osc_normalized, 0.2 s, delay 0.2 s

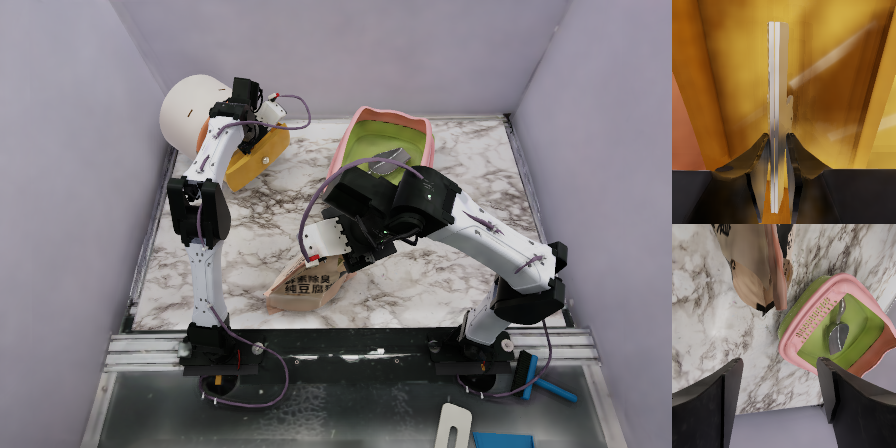R 156 -32 320, 24 37 -90, 84 38 38, 66. L 539 276 144, 54 9 -84, -57 -69 -44, 16. Camera -175 10 951, 49 1 -87, -1 -100 -2

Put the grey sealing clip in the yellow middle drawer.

[0.000, 0.000, 0.000, 0.000, 0.000, 0.000, -0.49, 0.003, 0.000, 0.001, -0.003, 0.001, -0.002, 0.24]
